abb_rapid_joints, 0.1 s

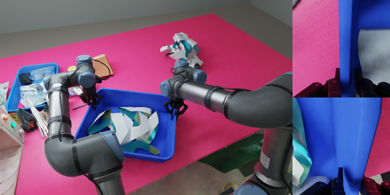R joints -85 -112 -96 -85 109 36, 497 -305 116, -41 29 -87, -59 -81 1, 23. L joints -97 -151 -27 -103 96 27, 788 94 113, -18 13 -97, -59 -81 0, 24. Camera 48 98 943, 60 -30 -74, -45 -90 0
T_ROB_R: MoveAbsJ [-85.0,-112.2,-96.2,-85.2,109.2,36.2], vmax, fine, tool0;
T_ROB_R: g_MoveTo 23.0;
T_ROB_L: MoveAbsJ [-97.5,-151.5,-27.3,-102.7,96.3,27.0], vmax, fine, tool0;
T_ROB_L: g_MoveTo 23.6;

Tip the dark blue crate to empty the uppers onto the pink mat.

T_ROB_R: MoveAbsJ [-84.8,-111.6,-95.6,-86.2,109.3,36.4], vmax, fine, tool0;
T_ROB_R: g_MoveTo 0.0;
T_ROB_L: MoveAbsJ [-97.4,-151.5,-25.7,-104.2,96.3,27.0], vmax, fine, tool0;
T_ROB_L: g_MoveTo 0.0;
